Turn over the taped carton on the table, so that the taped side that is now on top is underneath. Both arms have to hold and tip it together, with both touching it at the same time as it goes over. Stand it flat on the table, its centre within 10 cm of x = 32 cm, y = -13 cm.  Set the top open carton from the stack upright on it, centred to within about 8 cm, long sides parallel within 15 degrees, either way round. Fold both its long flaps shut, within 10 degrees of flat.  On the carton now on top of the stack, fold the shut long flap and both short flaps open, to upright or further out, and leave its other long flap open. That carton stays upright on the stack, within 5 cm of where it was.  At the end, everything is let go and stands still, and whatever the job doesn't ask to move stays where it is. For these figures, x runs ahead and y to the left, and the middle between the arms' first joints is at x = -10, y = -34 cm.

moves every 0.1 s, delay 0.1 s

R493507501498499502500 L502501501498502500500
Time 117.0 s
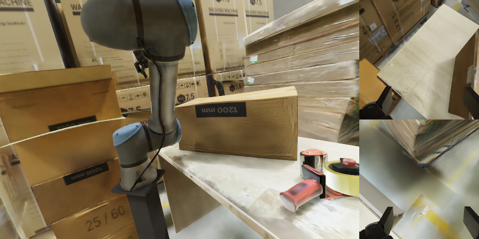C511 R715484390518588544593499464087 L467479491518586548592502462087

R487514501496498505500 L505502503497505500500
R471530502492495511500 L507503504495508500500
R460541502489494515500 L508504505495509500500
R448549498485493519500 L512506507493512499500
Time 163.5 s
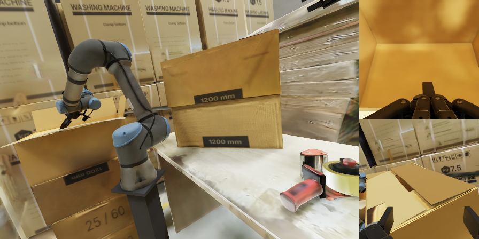C511 R639442428434514574574525562087 L298537489438573470545501410000

L491494494
L496475498
L496468497
L491458495
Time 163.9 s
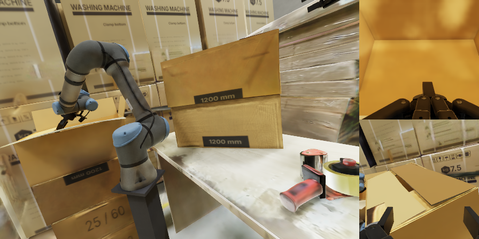C511 R639442428434514574574525562087 L294533487439573470545500410000

L487453492
L479451488
L475454486
L467457482
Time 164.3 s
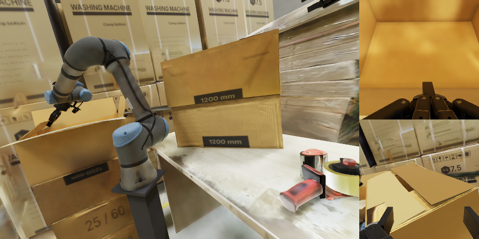C511 R639442428434514574574525562087 L289518485439573470545500410000

L462457480
L452465475
L446474472
L446490472
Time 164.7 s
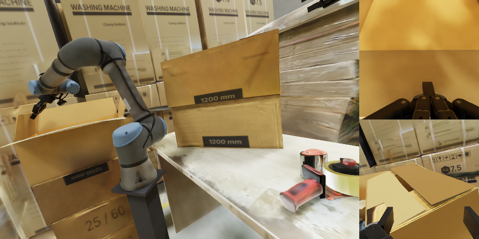C511 R639442428434514574574525562087 L271502476438573470545501410000

L451499474
L465507482
L476505487
L490504494
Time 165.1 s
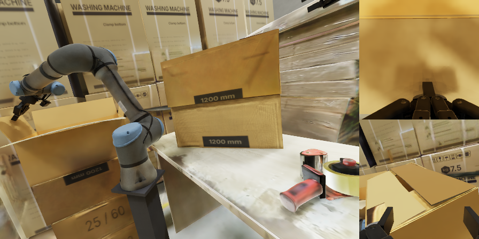C511 R639442428434514574574525562087 L257502469439573470545500410000

L495503497
L500502499
L500502500
hold
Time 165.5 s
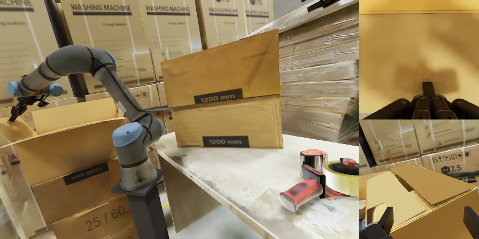C511 R639442428434514574574525562087 L256502468439573470545500410000

L504499502500500500540
L509497504500500500540
L523489510500500498540
L534482513501500497540
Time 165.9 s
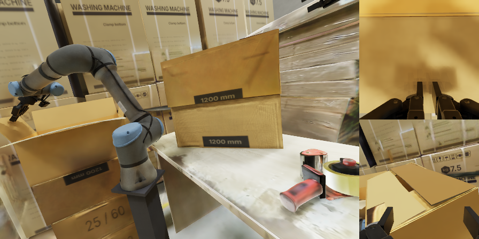C511 R639442428434514574574525562087 L259501470439573470545500410027

L550468514505500489540
L558460512509500483540
L558456511511500480535
L552461509510500482522
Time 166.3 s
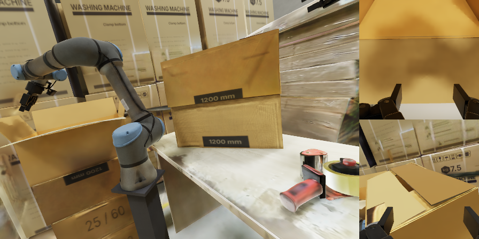C511 R639442428434514574574525562087 L276490474451583475544500410072

L536473505506500488508
L524481503504500492500
L510492501502500497500
L504495501
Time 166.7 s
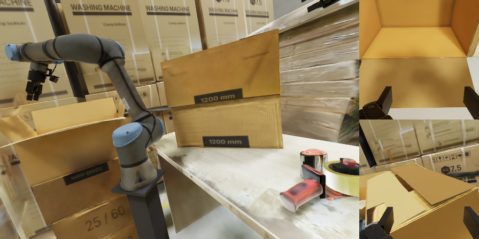C511 R639442428434514574574525562087 L289481476464592482544500410087

hold
hold
hold
hold
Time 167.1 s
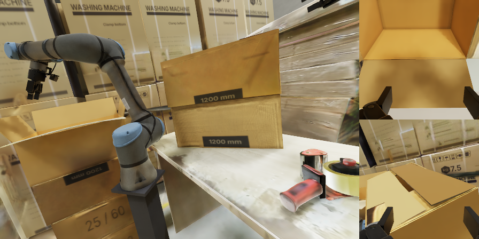C511 R639442428434514574574525562087 L289481476464592483544500410087

hold
hold
hold
hold
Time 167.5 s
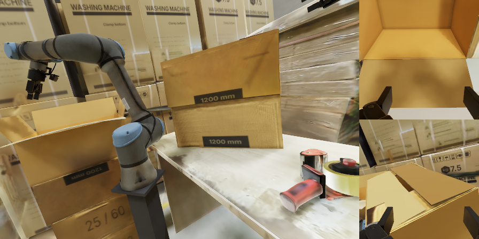C511 R639442428434514574574525562087 L289480476464592483544501410087

hold
hold
hold
hold
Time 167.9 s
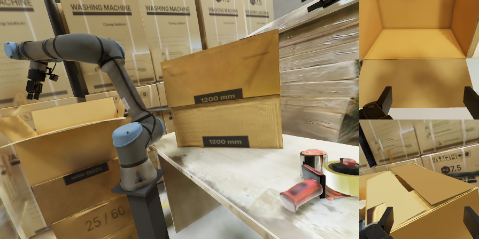C511 R639442428434514574574525562087 L289480476464592483544501410087

done
